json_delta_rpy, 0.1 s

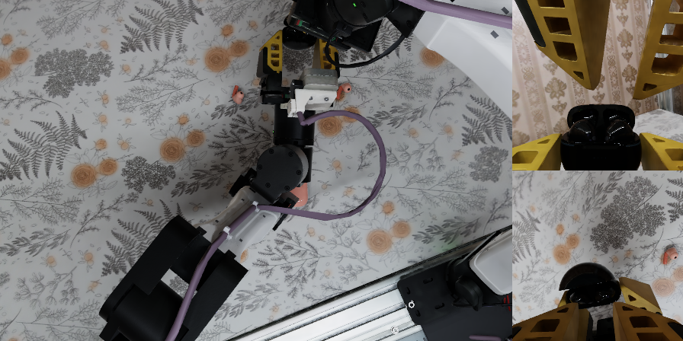R 390 -189 205, 37 6 -93, -59 -76 -28, 22. L 393 -173 159, 87 -39 30, -36 -92 -14, 49. Camera 133 -6 762, 18 -8 -98, -36 -93 1

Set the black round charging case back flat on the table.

{"right": {"position": {"x": -4.6, "y": 0.0, "z": 5.8}, "rotation": {"roll": 0.1, "pitch": -0.1, "yaw": 0.7}}, "left": {"position": {"x": -3.6, "y": 5.0, "z": -0.6}, "rotation": {"roll": 0.6, "pitch": 3.0, "yaw": -0.3}, "grip": 0.46}}
